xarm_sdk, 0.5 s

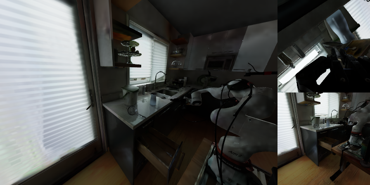R 582 -346 77, 79 62 -1, -50 64 59, 17. Camera 63 627 469, 76 -58 -29, -60 -80 3
arm.set_servo_cartesian([582.0, -346.4, 77.3, 90.8, 54.1, 128.8])
arm.set_gripper_position(160)

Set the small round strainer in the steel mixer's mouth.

arm.set_servo_cartesian([582.6, -332.9, 139.9, 90.1, -0.3, 129.2])
arm.set_gripper_position(3)
